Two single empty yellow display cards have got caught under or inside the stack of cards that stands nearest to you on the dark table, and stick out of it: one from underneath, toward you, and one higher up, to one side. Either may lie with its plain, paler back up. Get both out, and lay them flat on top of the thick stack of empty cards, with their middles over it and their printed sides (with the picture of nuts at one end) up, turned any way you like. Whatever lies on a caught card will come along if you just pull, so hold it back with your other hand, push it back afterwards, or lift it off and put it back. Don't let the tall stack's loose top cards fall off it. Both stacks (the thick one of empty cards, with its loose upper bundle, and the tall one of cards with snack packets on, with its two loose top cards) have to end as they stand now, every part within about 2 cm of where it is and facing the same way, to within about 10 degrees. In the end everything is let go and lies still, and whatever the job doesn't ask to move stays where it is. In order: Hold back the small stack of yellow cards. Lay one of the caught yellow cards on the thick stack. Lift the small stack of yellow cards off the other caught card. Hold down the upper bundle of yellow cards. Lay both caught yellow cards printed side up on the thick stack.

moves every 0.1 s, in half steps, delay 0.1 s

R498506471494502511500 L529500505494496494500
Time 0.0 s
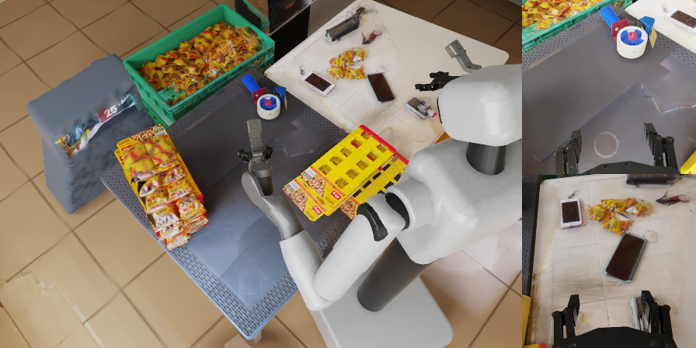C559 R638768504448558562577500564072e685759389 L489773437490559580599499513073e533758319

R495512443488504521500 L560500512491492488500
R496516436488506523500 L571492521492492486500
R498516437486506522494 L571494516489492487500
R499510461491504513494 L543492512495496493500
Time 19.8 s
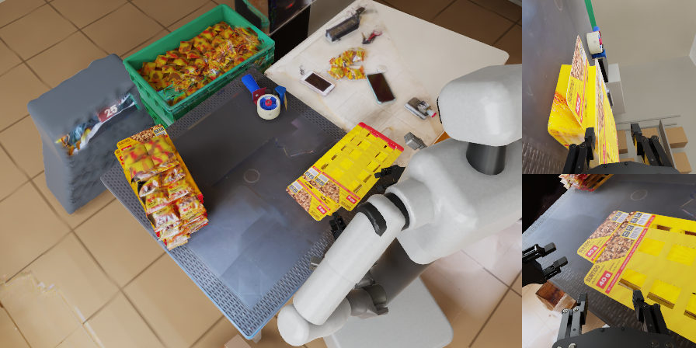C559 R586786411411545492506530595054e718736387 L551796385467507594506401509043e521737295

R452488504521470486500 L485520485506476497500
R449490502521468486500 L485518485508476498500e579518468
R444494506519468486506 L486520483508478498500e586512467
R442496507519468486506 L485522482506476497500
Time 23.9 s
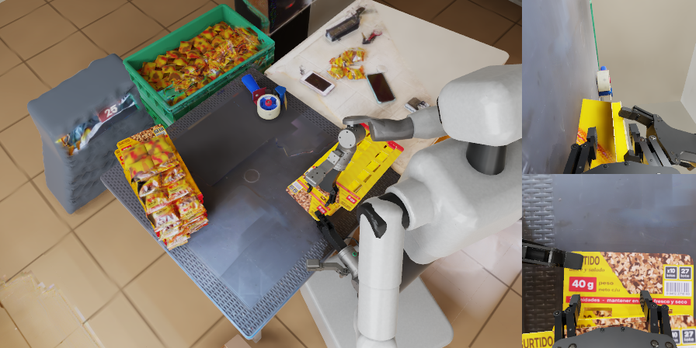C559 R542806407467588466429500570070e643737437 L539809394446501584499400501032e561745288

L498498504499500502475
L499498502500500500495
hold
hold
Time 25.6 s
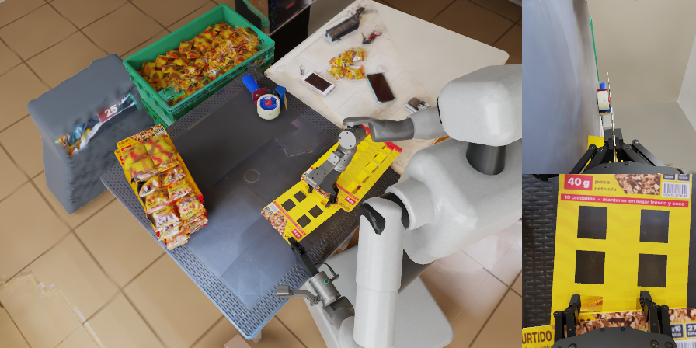C559 R542806407467588466429501570070e643738437 L515807371447501585499400501002e554735279

L446496441
L446494441e503484490
L464496462e515492494
L462496457
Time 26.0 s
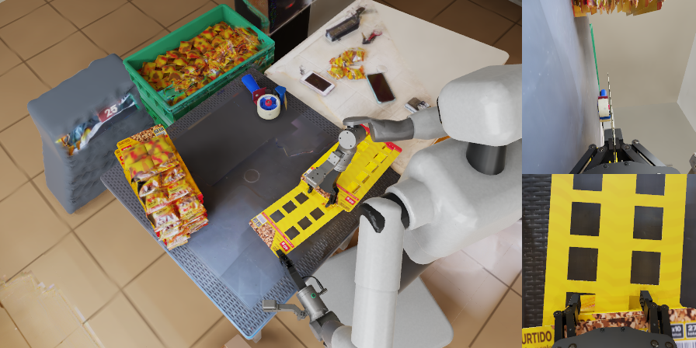C559 R542806407467588466429501570070e643738437 L506806361447501585500400501002e552731277

L454496450
L444494440
L463496459e511498497
Re501492507 L465494460e517500498
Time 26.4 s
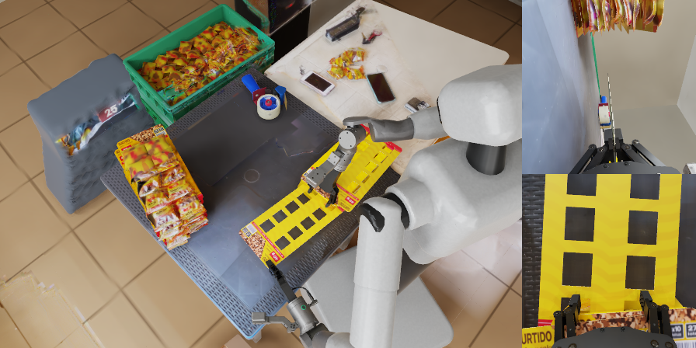C559 R542807407467588466429501570070e643738437 L498806353447501585500400501002e551729276

Re501492507 L455494448
L444490440
L462494461
R494456494 L472462468e517478486
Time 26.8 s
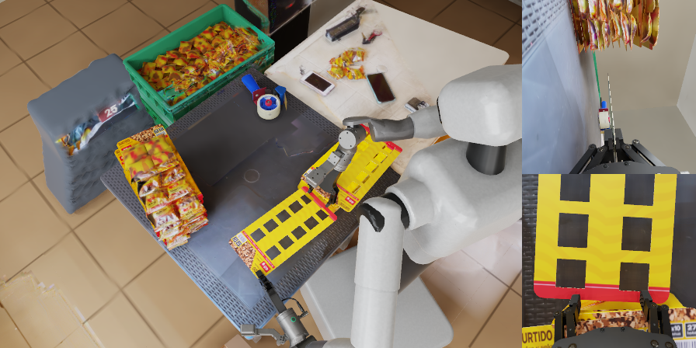C559 R542807407467588467429500570070e643737438 L490804344447501585500400501002e551728276

R490416490 L473432469e529452472
R495412513500504504500 L478446474
R507436538499508506500 L492480489
R515456547500510504500
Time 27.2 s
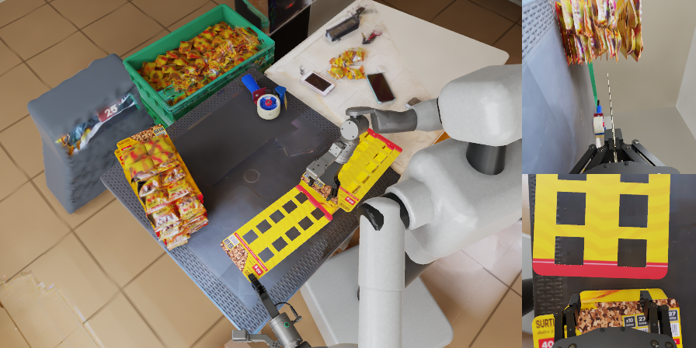C559 R542794409466588467431501572070e644733441 L485795340447501585500400501002e554723273

R507472524 Le520508502
R506484519499504502500 Le523510504
R508488523497506501500 L496500498
R508488527499508502500
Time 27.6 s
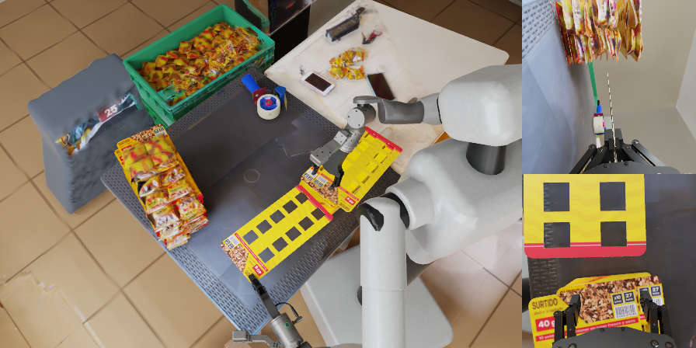C559 R544790415464588468434500575070e648732443 L486795339446501584500400501002e556723273

R507490520
R506492515499504502500
R503492511 Le525512505
R502492508499502502500 Le527512505
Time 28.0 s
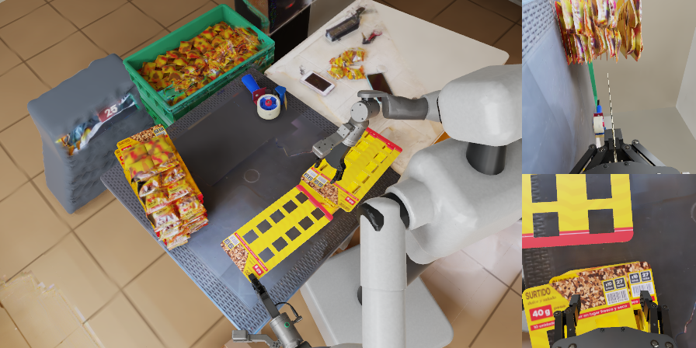C559 R546789421462587470438500578070e651731444 L486796340447501585500400501002e556724273

R502492508 L497498496
R502492508499502502500 L500500500
R501492507
R500494504499502502500
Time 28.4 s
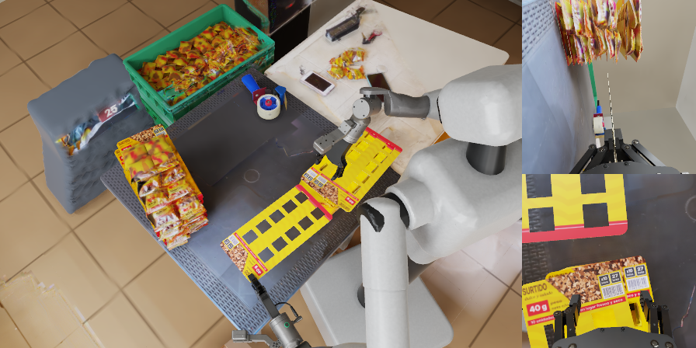C559 R547788423461587471439499580070e653731445 L485795340446501584500400501002e559725274

R498496499 Le518508505
R498496495 Le516508504
R499498493
R498498495
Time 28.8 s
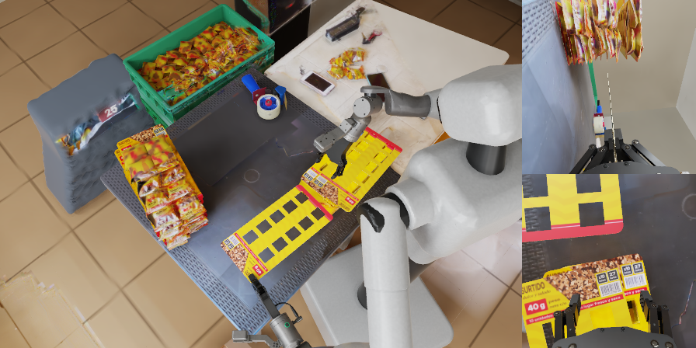C559 R547788424460587471440499580070e653731445 L485795339446501584500400501002e561726274

hold
hold
hold
hold
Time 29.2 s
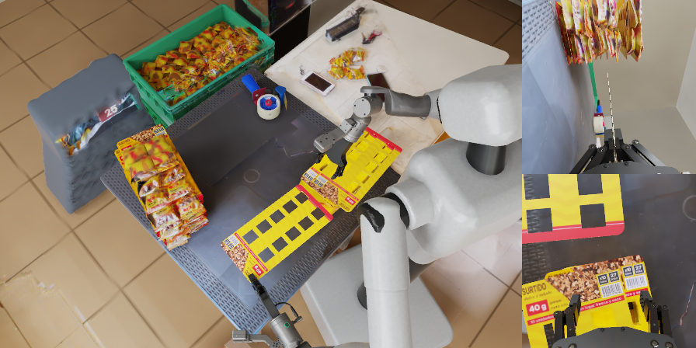C559 R547787424460587471440499580070e654731445 L485795340447501584500400501002e561726274

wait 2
R508492527499508502500 L520500522
R518486555499516502500 L539500544
R522484572501520503500 L550498555
R523484567500520504500 L551498553
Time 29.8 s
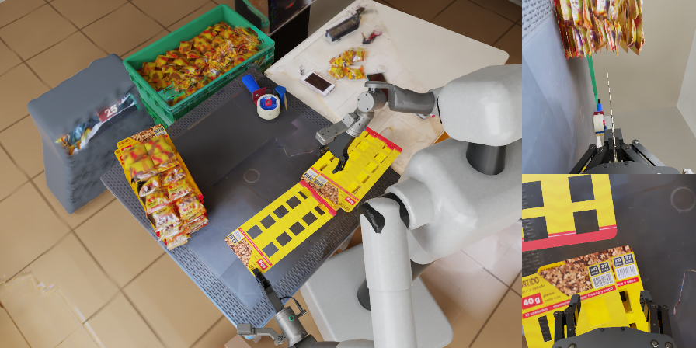C559 R548786429458586472444499583070e656730446 L489796344446501584500400502002e563726274

R523484567498520504500 L553498554500502500499e544508511
R523486567499520502500 L553498554e542508511
R522484569499520502500 L544494554503500499499
R522484572498520504500 L548494558
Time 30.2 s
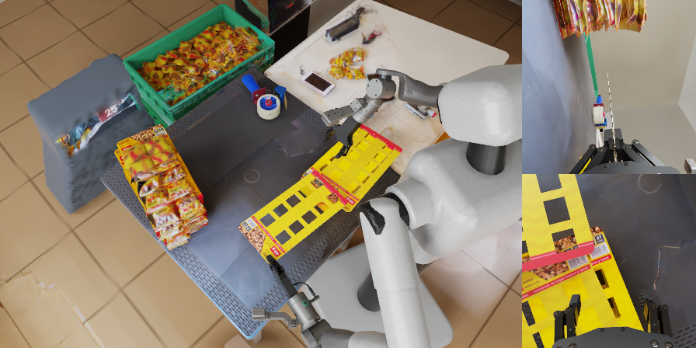C559 R553782443452585479457498590070e664729446 L500796355447502585500400502002e572727276

R522486572498520504500 L549496556503502499499
R525488571498520504500 L549496556
R525486571498520504500 L551498557502502501499
R525486571499520502500 L549496556
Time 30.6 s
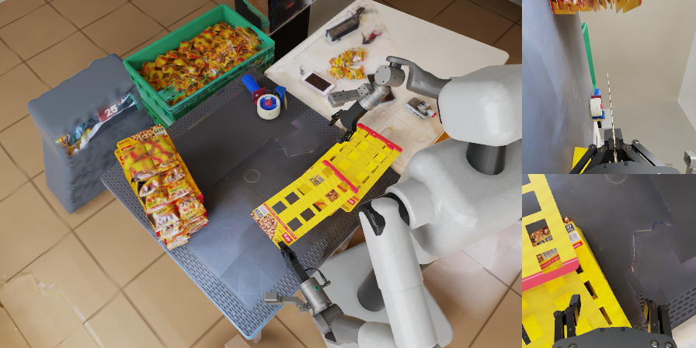C559 R557779455448584484467498595070e669729446 L508796365448501585500400502002e576728278

R523486570499520502500 L549496556e499504502
R524486573498520504500 L551496557501502498499e493504501
R524486573498520504500 L552498558
R515492543499512502500 L549496556
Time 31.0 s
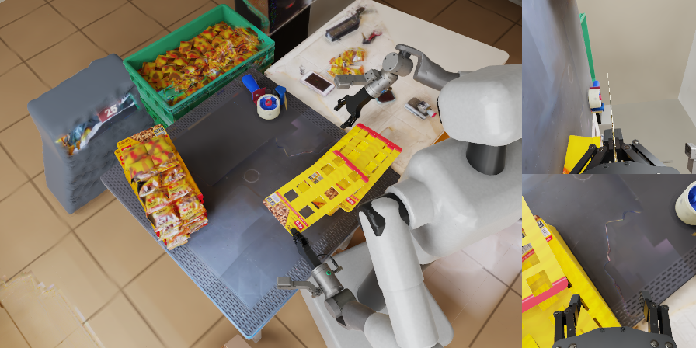C559 R562775470444582491482498598070e673728446 L519796377449502586500400502002e578730279

R506498515 L551496557
L549496556503502499499e490516506
L549496556e481518506
L552498558
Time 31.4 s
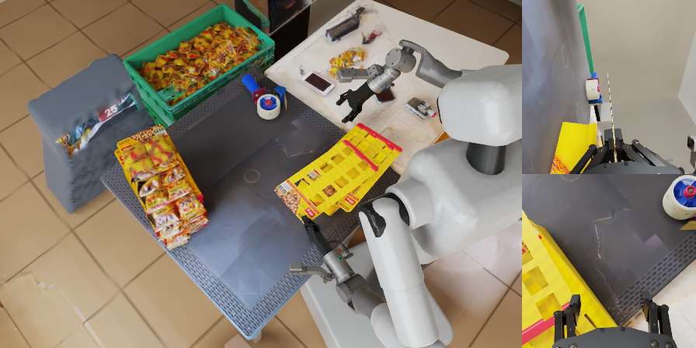C559 R563775474443582493485498599070e674727446 L528796388449501586500400502002e580733281

L548496554
L527496533e484514505
L521506525500502500499e473518503
L524514527
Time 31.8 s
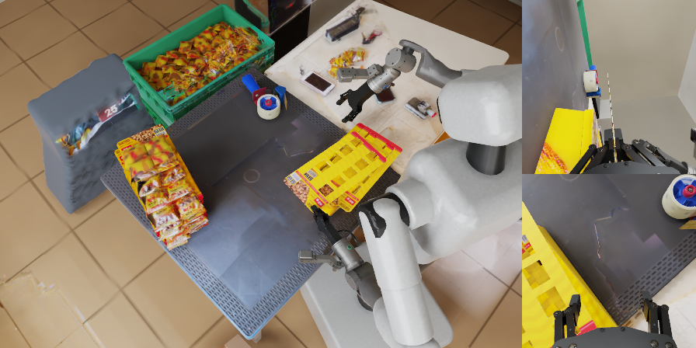C559 R563775474443582493485498599070e674727446 L535796396450501586500400501002e579736284

L523518524
L517514519
L515510515e480516507
L510506510e471512502
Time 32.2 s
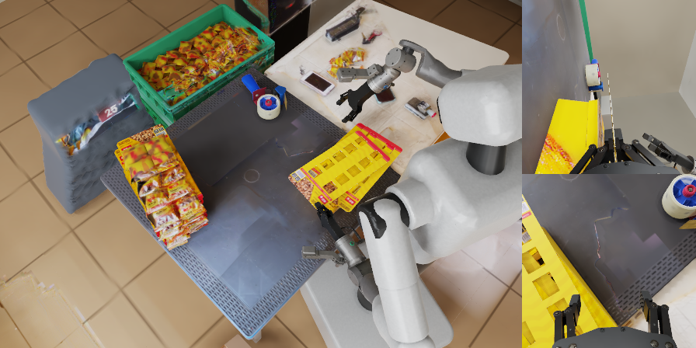C559 R563775474443582493485498599070e674727446 L538799400451501587500400502002e577740286

L510506508
L507510504
L505512503
L504512505
